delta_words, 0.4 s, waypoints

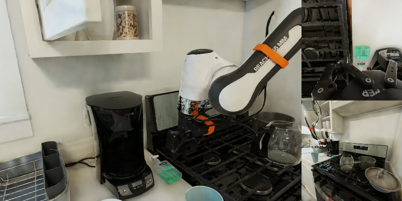R 100 335 602, -10 97 20, -87 1 -49, 79. Camera 468, -1 24 97, 100 4 0

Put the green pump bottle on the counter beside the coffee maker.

done
